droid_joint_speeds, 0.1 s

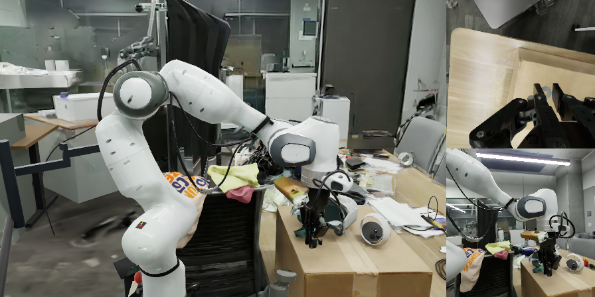R joints -64 -26 32 -145 15 120 -14, 352 -201 333, -2 1 -100, 47 88 0, 13. Camera -526 -789 878, 66 71 -26, 73 -68 0

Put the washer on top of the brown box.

[-0.14, 0.38, 0.15, 0.16, -0.18, 0.20, 0.29, 0.84]
